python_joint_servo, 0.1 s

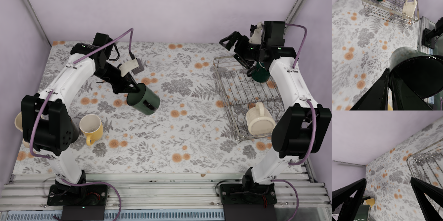R joints -2 96 89 -34 -29 32, 470 -241 275, 67 46 -58, -7 -73 -68, 93. L joints -15 101 90 -64 42 47, 330 103 213, 1 -70 -71, -92 -28 26, 6. Camera -187 37 939, 51 -5 -86, -1 -100 4
right.servo_j([-0.028, 1.681, 1.549, -0.585, -0.511, 0.567])
right.gripper.move(0.093)
left.servo_j([-0.254, 1.756, 1.564, -1.122, 0.741, 0.826])
left.gripper.move(0.006)

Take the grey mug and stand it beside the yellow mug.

right.servo_j([-0.057, 1.766, 1.605, -0.758, -0.321, 0.577])
left.servo_j([-0.278, 1.802, 1.573, -1.225, 0.628, 1.073])
left.gripper.move(0.000)
